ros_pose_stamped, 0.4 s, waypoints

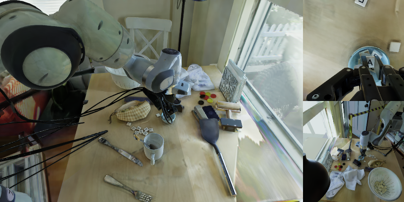R 674 119 50, 0 0 -100, -1 100 0, 17. Camera 322 -356 694, 36 64 -68, 86 -51 -2
pose: {position: {x: 0.6735, y: 0.1186, z: 0.0496}, orientation: {x: 0.004, y: -1.000, z: -0.001, w: 0.002}}
gripper: {position: 0.0170}

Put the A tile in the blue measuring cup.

pose: {position: {x: 0.6721, y: 0.1184, z: 0.0502}, orientation: {x: 0.006, y: -1.000, z: -0.002, w: 0.002}}
gripper: {position: 0.0003}
